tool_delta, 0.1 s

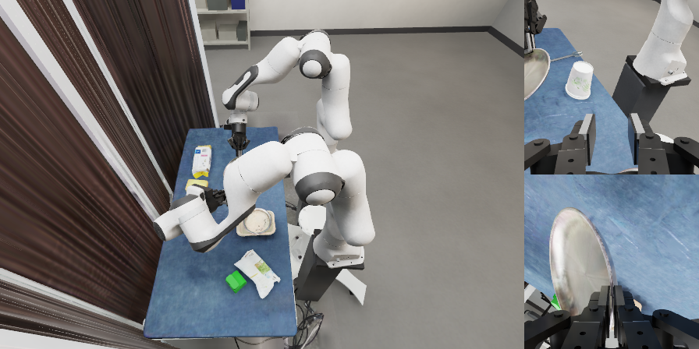R -125 957 893, 0 66 -75, 80 45 40, 3. L -140 847 579, 55 41 73, 83 -29 -47, 26. Camera 1116, 0 78 62, 100 1 0

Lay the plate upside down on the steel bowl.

R459471508483482518497 L509500500501508506500
